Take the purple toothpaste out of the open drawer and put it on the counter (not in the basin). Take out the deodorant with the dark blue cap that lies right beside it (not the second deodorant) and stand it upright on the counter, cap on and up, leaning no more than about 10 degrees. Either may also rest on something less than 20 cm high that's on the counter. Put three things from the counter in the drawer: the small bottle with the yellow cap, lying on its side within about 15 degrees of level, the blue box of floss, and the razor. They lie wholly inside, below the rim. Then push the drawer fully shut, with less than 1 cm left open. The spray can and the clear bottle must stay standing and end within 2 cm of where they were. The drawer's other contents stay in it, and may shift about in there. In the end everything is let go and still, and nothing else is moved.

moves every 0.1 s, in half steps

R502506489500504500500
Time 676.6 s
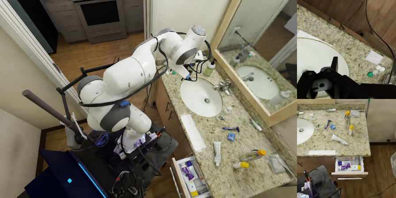C558 R543671399490598515429483568088e458603310

R503512479500508500500
R507524452498518501500
R512534430497528499500
R509532430499528498500
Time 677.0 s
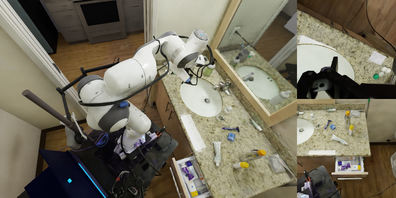C558 R545675394489598514435482574088e457603310

R507534422498530497500
R502532415500532496500
R502536408498534494500
R499526425500528493500
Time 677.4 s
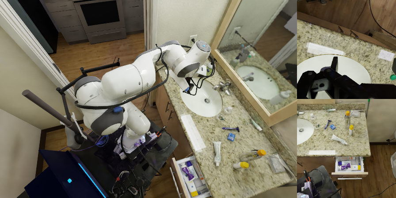C558 R548681383490599514447483583088e453604309

R499528425500528493500
R499530422498530494500
R502536415498534494500
R500528431500528496500
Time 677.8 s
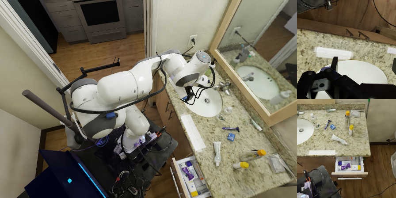C558 R549687372492599513459484590088e448606308

R501530428500528496500
R502530425498530494500
R504536414498534494500
R500528431498528494500
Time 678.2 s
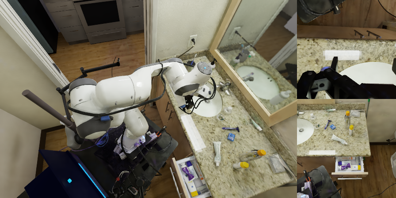C558 R551692361493599513472485595088e444607308

R499528429498528494500
R501528428498530494500
R505534419497534495500
R502526432498528494500
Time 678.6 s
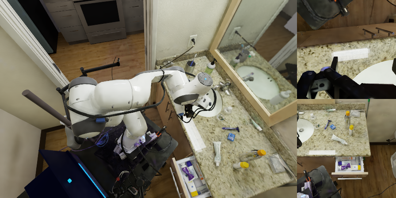C558 R552698350495599513486487598088e442608310

R500528431498528494500
R504530428497530495500
R505536419497532495500
R503528434497526495500
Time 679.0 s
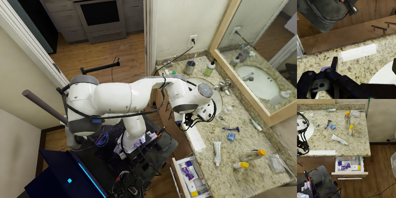C558 R554703340497599512500488599088e440608312

R506532432498528497500
R508534428496530498500
R512540419494534499500
R510534431494528499500
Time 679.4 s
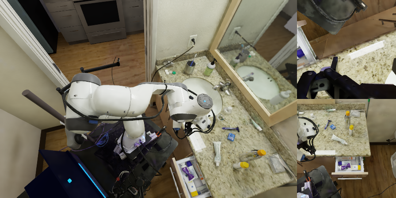C558 R554707329499599512514488598088e439608314

R512538430493528500500
R513540425493530500500
R515546416493534500500
R512538430494526502500
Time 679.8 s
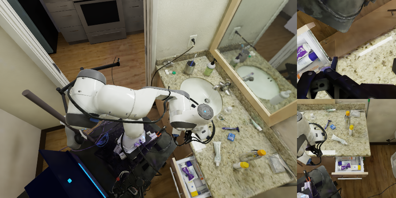C558 R556713319501599511527489596088e442606317

R510540427494528502500
R512540423494530502500
R516542414492534503500
R513534428494526502500
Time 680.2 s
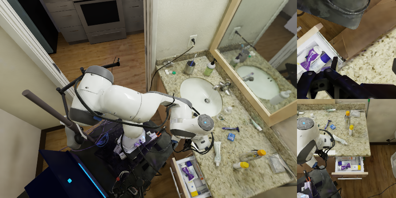C558 R557719309502599510541490591088e448603319

R515534424492528503500
R519534419492530503500
R520538409492534503500
R517532423492526503500
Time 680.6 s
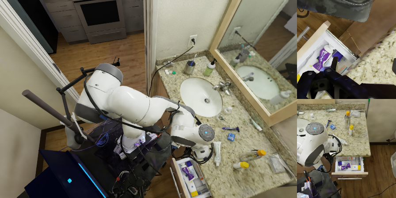C558 R559724299503600508553491584088e456601320

R517534420493528504500
R518536417493530504500
R521540410493534504500
R517532427495528503500
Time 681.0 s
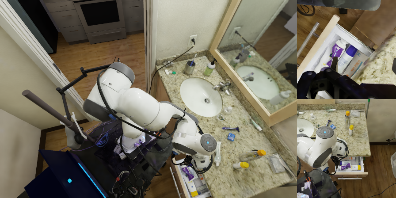C558 R560730287502600505564494576088e465600320

R519536426497528502500
R522536424497530502500
R522538417497534502500
R520534428497528502500
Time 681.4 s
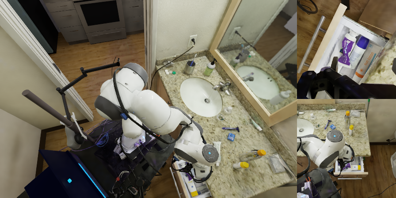C558 R562735277502600504575495566088e476599320

R520532435495524503500
R519528445497520502500
R519524452497518499500
R517518456497514499500
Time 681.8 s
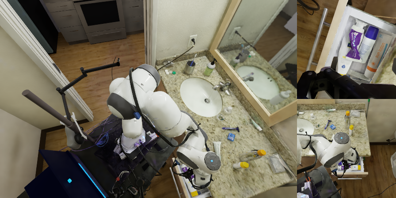C558 R563740269502600502582497557088e486600320

R514514462497510499500
R513510468498508501500
R512506478
R510506479499504498500
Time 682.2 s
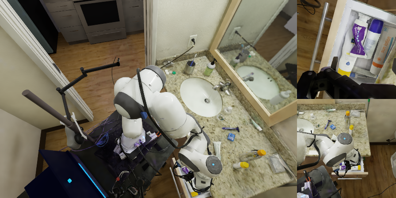C558 R564741265501600501585499553088e491601321

R510506479501504497500
R510506479501504497500
R510506475499504498500
R509504480
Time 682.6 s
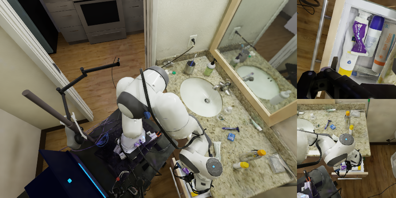C558 R564743264501600501586499550088e494601321

R508502483
R507502488
R506500491
R507498493
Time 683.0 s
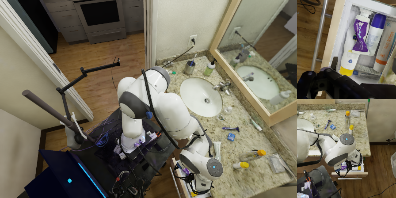C558 R564743263501600500587499550088e495602321

R507498493
R506498494
R503498493
R501500497
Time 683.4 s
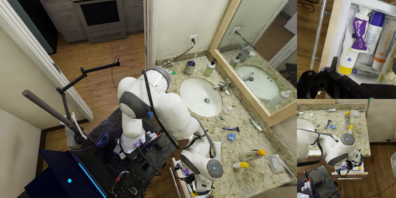C558 R565743262502600500586498550088e496602321

hold
hold
Re512502511
Re526504529
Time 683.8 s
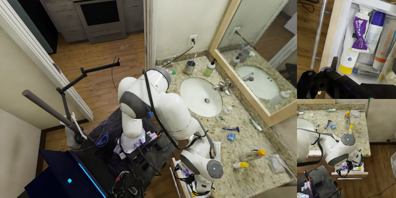C558 R565743261502600501587498550088e497602322

Re542508554
R502500506e556512571
R502502506e566518584
Re571524588
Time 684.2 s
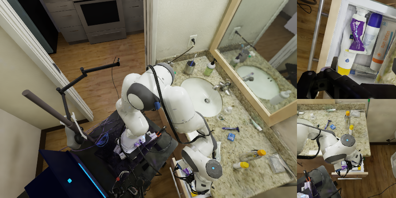C558 R566743263503600502586496550088e502603330

R496498491e569530589
R497494488e565534586
R498492489e559538581
R501494497e553540578
